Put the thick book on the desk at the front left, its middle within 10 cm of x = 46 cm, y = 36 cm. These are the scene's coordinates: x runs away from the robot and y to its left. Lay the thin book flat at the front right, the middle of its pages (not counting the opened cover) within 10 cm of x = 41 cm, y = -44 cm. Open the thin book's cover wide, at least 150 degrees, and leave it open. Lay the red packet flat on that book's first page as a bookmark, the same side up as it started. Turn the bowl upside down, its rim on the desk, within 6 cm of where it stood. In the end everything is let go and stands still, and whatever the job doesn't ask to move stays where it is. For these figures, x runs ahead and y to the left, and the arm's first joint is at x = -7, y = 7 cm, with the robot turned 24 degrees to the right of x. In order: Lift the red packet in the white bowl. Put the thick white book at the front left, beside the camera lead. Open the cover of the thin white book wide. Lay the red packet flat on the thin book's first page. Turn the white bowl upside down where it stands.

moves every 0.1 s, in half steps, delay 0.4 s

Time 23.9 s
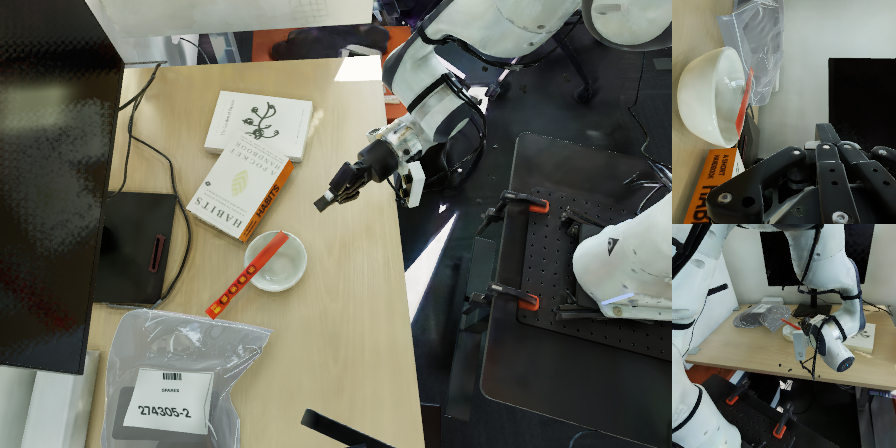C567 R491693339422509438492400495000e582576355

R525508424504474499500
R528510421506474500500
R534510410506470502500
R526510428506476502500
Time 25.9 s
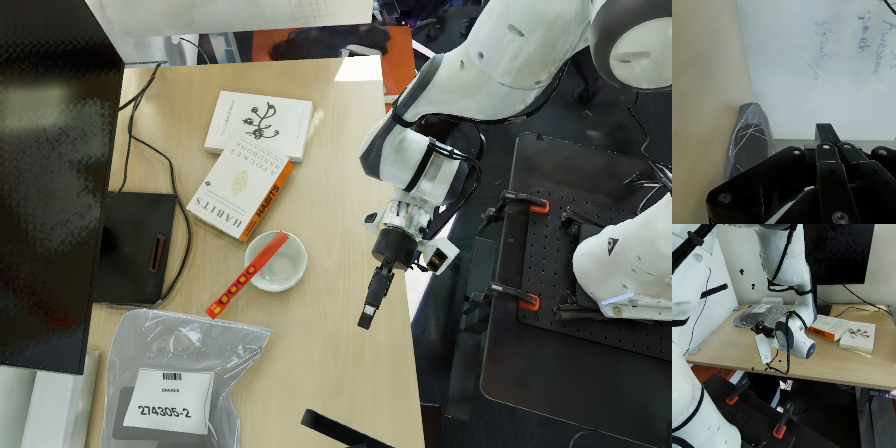C567 R510694282461508408496400493000e574575342

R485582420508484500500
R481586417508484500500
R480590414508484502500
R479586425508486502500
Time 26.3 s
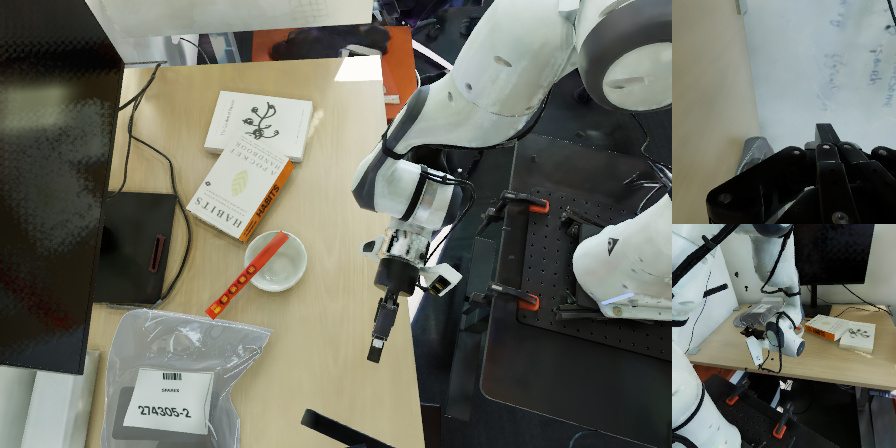C567 R513700267471511405496401490000e569579338

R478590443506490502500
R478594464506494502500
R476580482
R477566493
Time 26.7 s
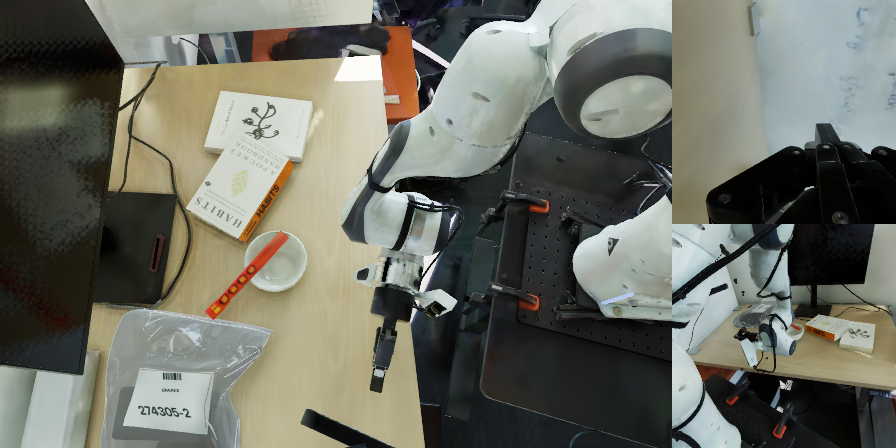C567 R514707257477512403496401489000e564585335

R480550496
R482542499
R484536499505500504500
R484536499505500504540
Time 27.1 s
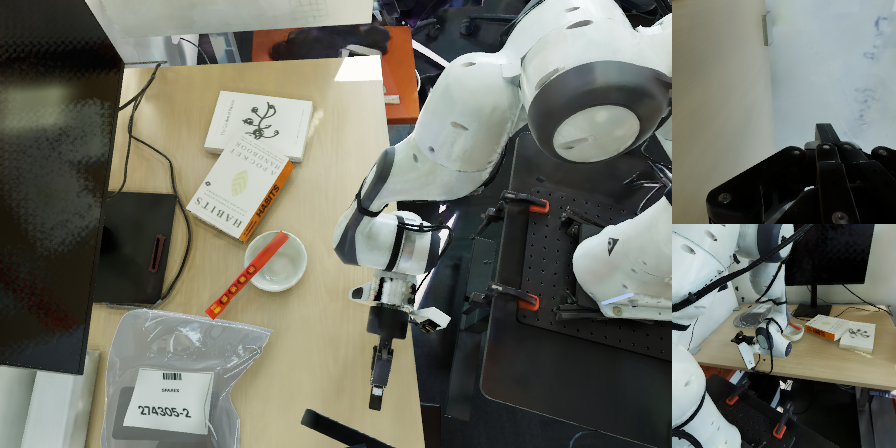C567 R513714253479512403496401489000e560591333

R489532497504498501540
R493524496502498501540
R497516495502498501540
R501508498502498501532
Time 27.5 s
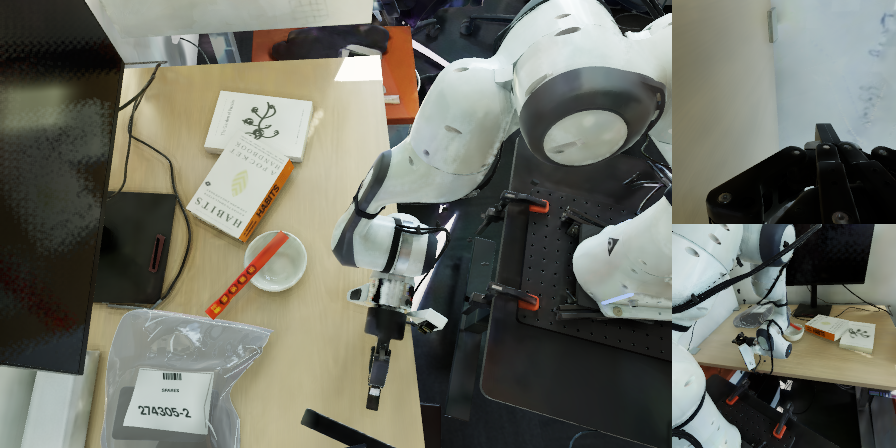C567 R512716253479513403497401487007e559593333

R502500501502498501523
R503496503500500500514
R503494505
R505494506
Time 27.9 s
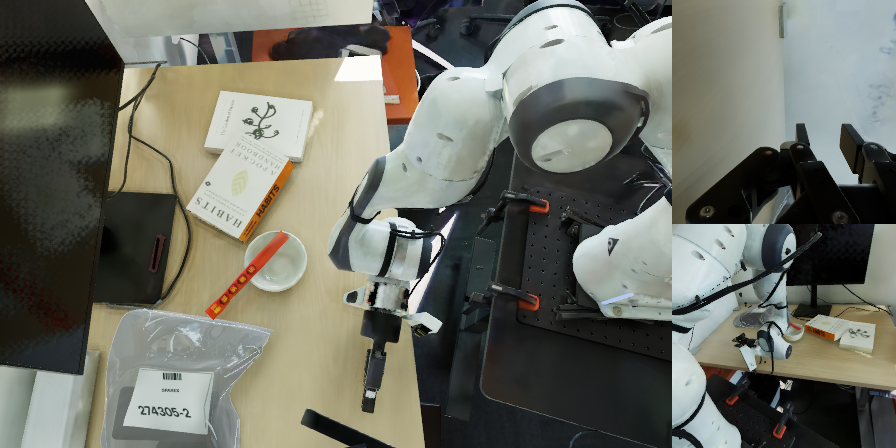C567 R511719252479514403497401487045e558596333

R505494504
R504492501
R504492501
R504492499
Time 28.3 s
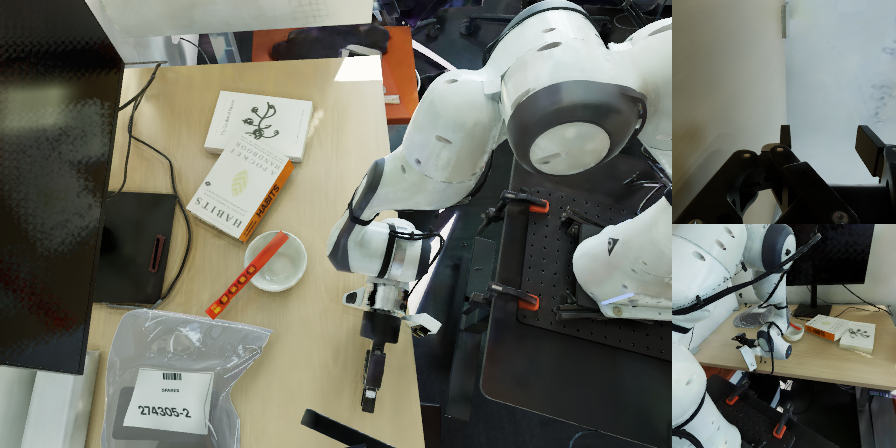C567 R510720252479514403497401486054e558596333

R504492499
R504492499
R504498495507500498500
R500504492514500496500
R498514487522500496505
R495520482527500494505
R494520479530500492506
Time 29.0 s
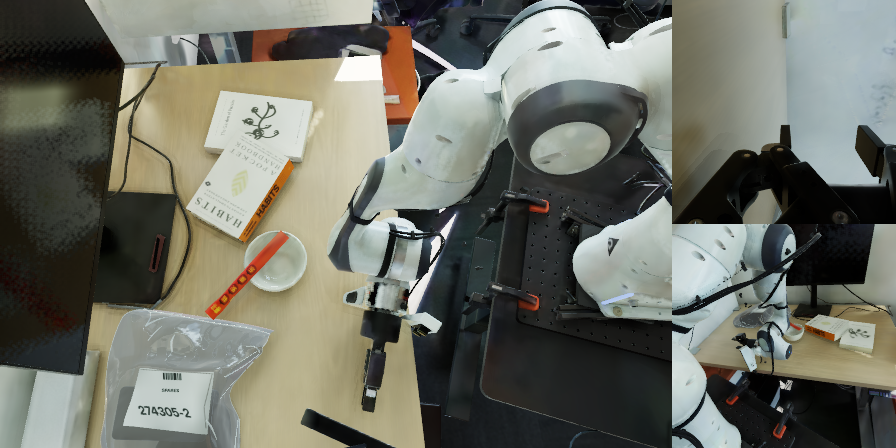C567 R511719252479515403497401486054e558595332

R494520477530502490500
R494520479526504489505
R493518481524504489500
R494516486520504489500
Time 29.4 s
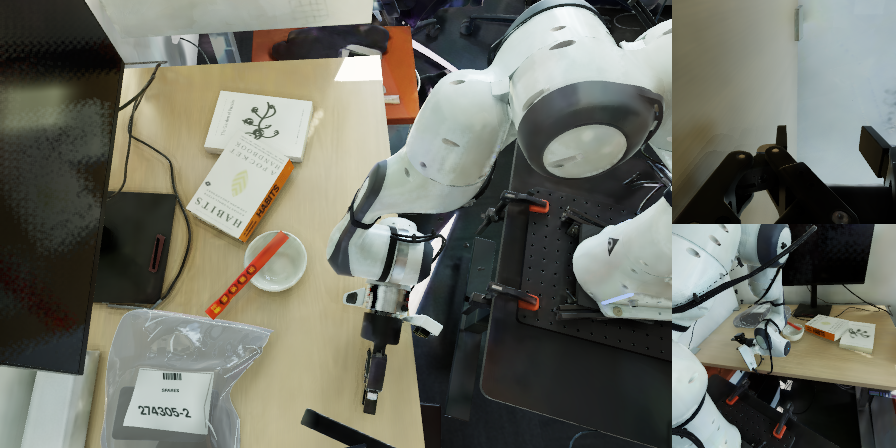C567 R511721251481524405498403476060e559592329

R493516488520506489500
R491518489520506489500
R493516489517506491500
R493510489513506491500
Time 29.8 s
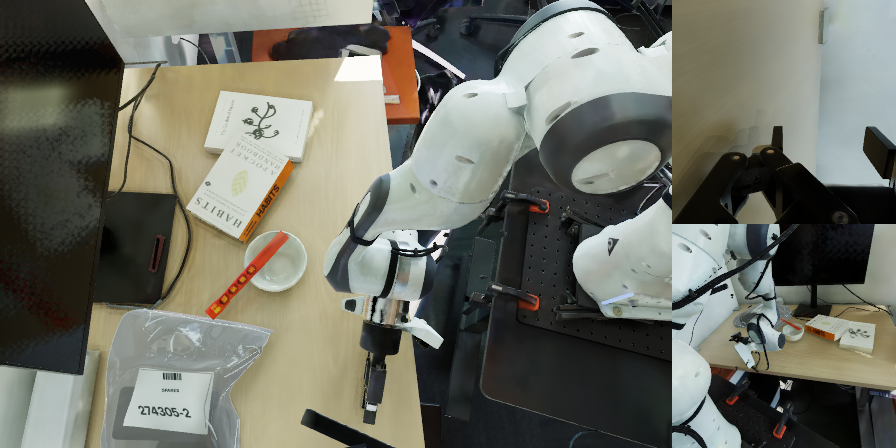C567 R511724248482537409496407464065e559588323

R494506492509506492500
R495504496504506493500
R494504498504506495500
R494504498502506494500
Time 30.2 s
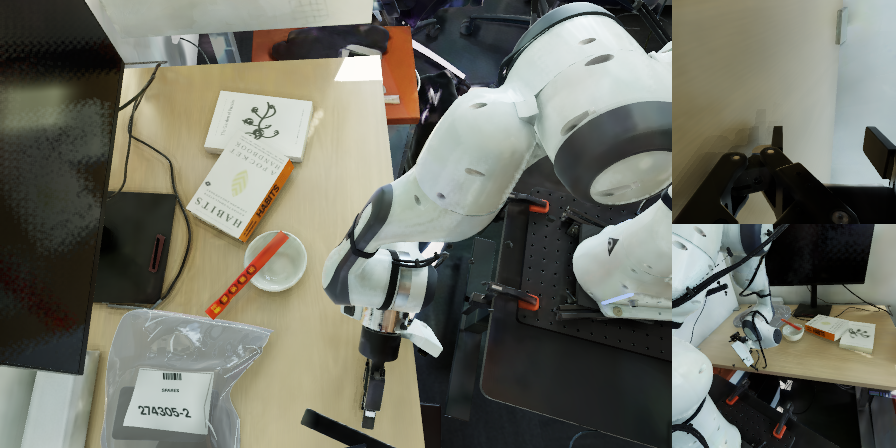C567 R510725247482543411495410457065e560587320

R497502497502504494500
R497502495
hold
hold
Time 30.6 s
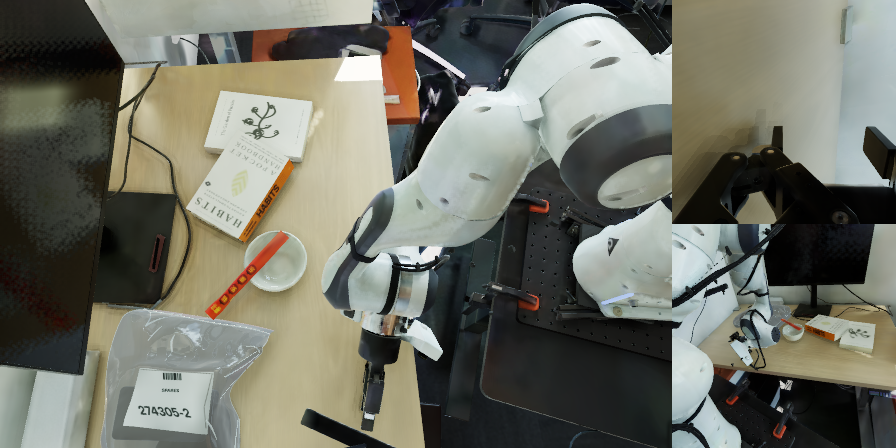C567 R510726247482545412493411456065e560586319

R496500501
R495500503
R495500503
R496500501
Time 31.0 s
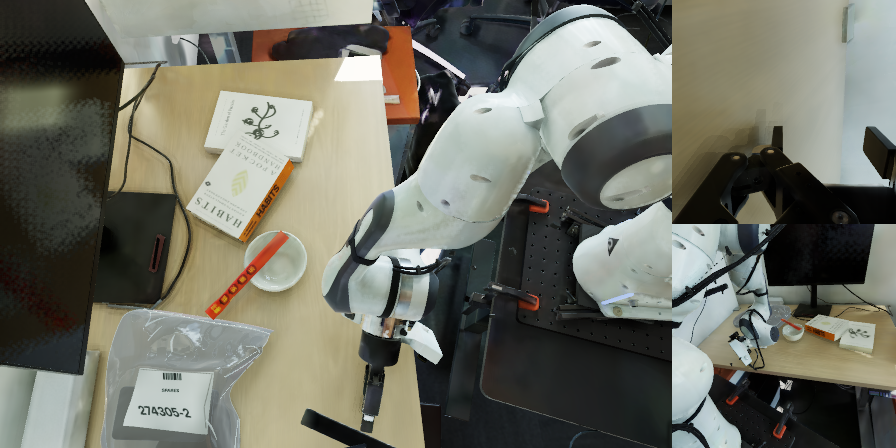C567 R510726247482546413491411455065e560586319

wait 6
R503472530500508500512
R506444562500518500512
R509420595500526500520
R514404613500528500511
